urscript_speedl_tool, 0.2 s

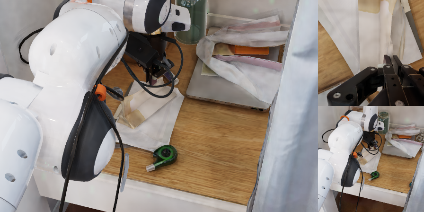R -27 792 882, -2 100 1, -73 -2 68, 8. Camera 860, -1 71 70, 100 1 0

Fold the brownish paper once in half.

speedl(in_tool([-0.002, 0.021, 0.031, 0.00, 0.00, 0.00]), a=5)
rq_move(255)
